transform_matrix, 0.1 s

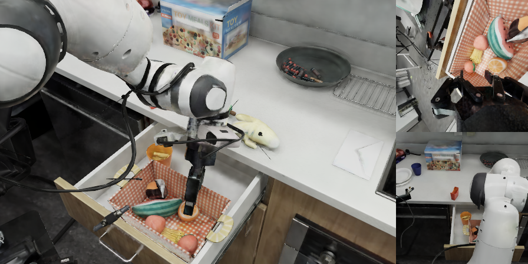R 495 -7 160, -46 -28 -84, 61 60 -53, 63. Camera 222 -388 811, 46 59 -66, 79 -61 0
matrix: -0.650 0.606 -0.459 0.495 0.752 0.598 -0.277 -0.007 0.107 -0.525 -0.844 0.160; gripper: 0.063

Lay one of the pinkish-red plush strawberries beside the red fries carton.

matrix: -0.676 0.603 -0.424 0.494 0.734 0.599 -0.320 -0.019 0.061 -0.527 -0.847 0.136
